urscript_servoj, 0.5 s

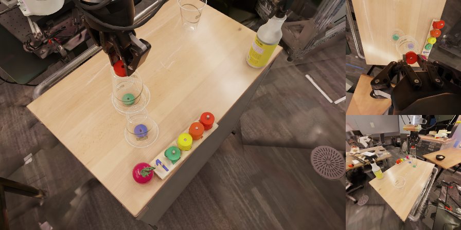R joints 22 19 -36 -100 11 116 68, 627 -110 234, -1 -2 -100, 100 10 -1, 36. Camera 897 -267 601, -30 34 -89, 74 67 1
servoj([0.3910, 0.3267, -0.6299, -1.7375, 0.1986, 2.0201, 1.1845])
rq_move(148)

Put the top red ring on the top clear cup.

servoj([0.3790, 0.3119, -0.6174, -1.7538, 0.2147, 2.0275, 1.1802])
rq_move(182)
